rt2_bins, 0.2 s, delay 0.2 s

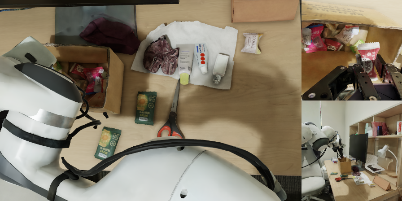R 699 478 178, 28 20 -94, 8 97 23, 28. Camera 469 132 868, 19 12 -97, -14 -98 -15

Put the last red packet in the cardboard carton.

0 128 128 128 128 128 127 172
